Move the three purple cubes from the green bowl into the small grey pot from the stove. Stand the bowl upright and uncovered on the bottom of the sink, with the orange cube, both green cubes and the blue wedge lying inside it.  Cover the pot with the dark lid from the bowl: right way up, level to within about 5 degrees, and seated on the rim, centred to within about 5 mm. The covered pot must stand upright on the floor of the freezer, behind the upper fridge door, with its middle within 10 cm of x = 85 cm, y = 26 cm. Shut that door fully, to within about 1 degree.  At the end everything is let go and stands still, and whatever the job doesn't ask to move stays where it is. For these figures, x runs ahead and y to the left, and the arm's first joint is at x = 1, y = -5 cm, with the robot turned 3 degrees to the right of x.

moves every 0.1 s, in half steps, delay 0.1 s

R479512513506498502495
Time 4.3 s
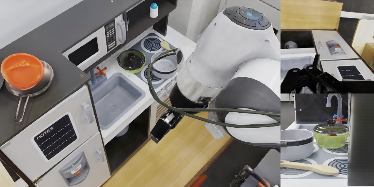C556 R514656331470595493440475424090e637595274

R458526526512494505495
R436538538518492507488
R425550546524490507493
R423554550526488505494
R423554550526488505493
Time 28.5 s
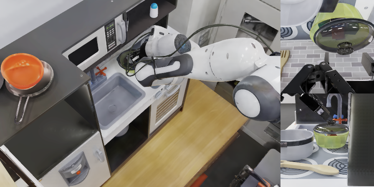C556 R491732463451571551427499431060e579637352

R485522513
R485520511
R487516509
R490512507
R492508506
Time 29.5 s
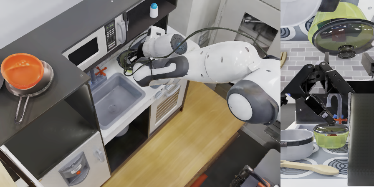C556 R489735465452572551428500431060e577641352

hold
hold
hold
hold
hold
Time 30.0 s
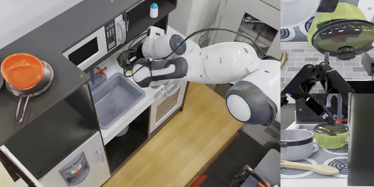C556 R488735466452572551428500431060e576641352

hold
R500498500500500500460
R500498500500500500460
R500498500500500500460
R500498500498500500460
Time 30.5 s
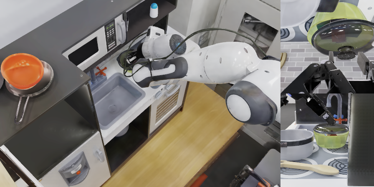C556 R488735466452572551428500431041e576641352

R500500500498500500464
R502500500500500500469
R510484493500500500469
R519466485500500500469
R537452484
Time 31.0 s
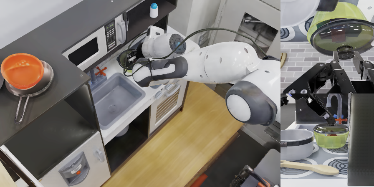C556 R488735466452572550428500431031e577641352

R555442481
R573446488498504500490
R585452493498504498490
R590466507498508498490
R589480517498512498490
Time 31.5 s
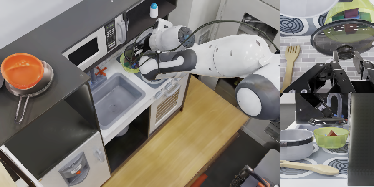C556 R497727469454571553425500434031e581635352

R585488525498514498490
R582494533498516498490
R582496537498518500490
R580494543498520500490
R560492532498516502490
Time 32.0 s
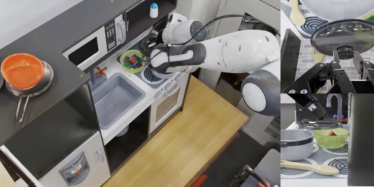C556 R513726477460572557419501442031e585633353

R556494535498516502490
R556496541498516504490
R563498550498518504490
R548500541500514504490
R550514541500514504490
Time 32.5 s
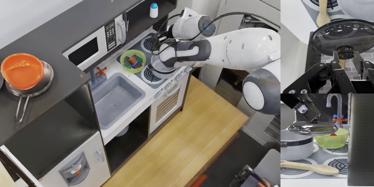C556 R526725485467572560413502450031e587634354

R554526541500512504490
R556530541500512504490
R564540542500510504490
R568546542500508504490
R554540533502506504490
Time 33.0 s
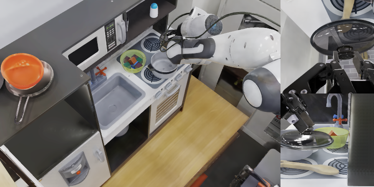C556 R537730492471573562410501456031e589637357

R554542533502504504490
R554542535
R544534533506500504490
R544536531506500502490
R542536530508500502490
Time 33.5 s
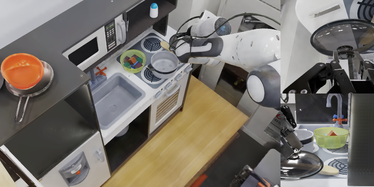C556 R549739496473574561408500460031e594643361

R527534524508500502490
R515532517508500502490
R503526512508498500490
R497520510508498500490
R495510510510496501490
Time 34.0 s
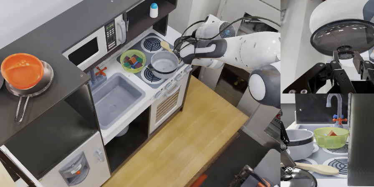C556 R555746498474575561408499462031e597647364

R497502510510496501490
R498498508508496500490
R500498508506498500490
R500498506506498500521
R500498506506498500521
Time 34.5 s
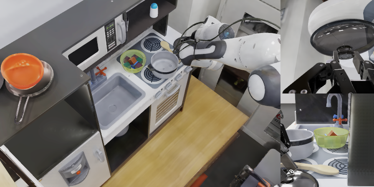C556 R554747499473574562408499461031e598649365

R500498506506498500521
R502500504504500500514
hold
hold
R503480490
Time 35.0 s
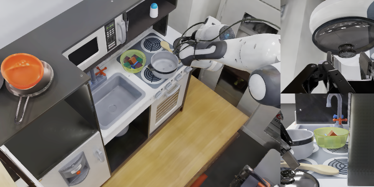C556 R554747500473572564408500460052e598650365

R505462480
R500446470
R496436458
R481426443
R468422430494500500500
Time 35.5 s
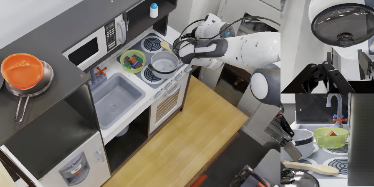C556 R553740500472570566408501460052e598647364

R453430415490496497500
R447440407486492495500
R465458416486494493500
R467474414480490491500
R467486412476486491500
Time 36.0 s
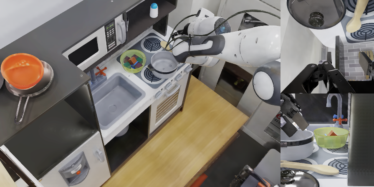C556 R541729492468570564412502453052e595636358

R459492408477482489500
R453492407477476487500
R459494413481476487500
R455498415485476487500
R451500417487474487500
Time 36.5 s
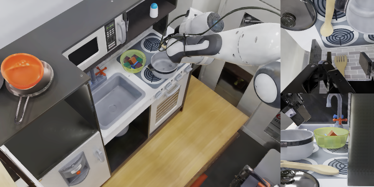C556 R529727481463577553419501442052e592631354

R445504415489472485500
R439504416491472487500
R436506420495472488500
R436506422497472488500
R436508426499472488494
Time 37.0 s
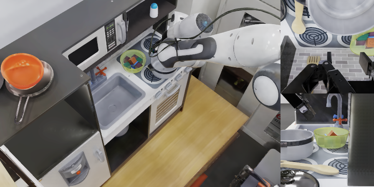C556 R514728471458579545430504429052e590629352

R434512428501474488494
R438514434501476490500
R459514450501482490500
R468514458500484492500
R476514467500486492500
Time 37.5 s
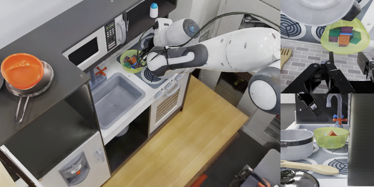C556 R499729461454579540442508419046e586629351

R478514471500488492500
R480512473500490494500
R479512477500492494500
R483510481500492494500
R485508485500494494500
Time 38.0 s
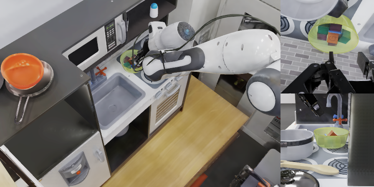C556 R494730457453580538449510415046e585630351

R487508487500494496500
R487508487500494496500
R487508489500496496500
R492508492
R496506494
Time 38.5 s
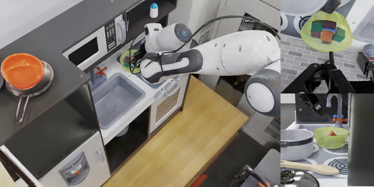C556 R491730455452580537452511413046e584630350

R500506496
R504506498
R504506498
R504506498
R504506498
R504504498
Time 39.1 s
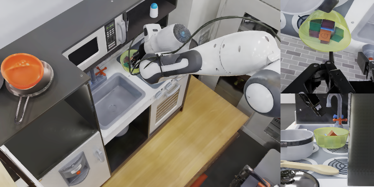C556 R490731454452580537453512413046e584631350

R504502500
hold
hold
hold
hold
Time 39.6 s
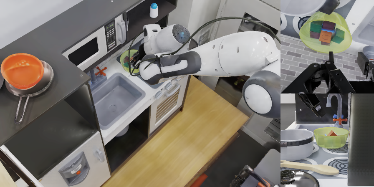C556 R491731454453580537452513413046e583631350

hold
hold
R486518497496498494487
R474534497495496488487
R472532498495496490490
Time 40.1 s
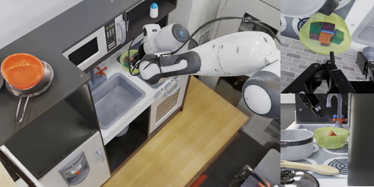C556 R491732454455582536453512413038e582631350

R466538502497496490493
R470540506496498492493
R475540511496498492493
R481532511
R485528511
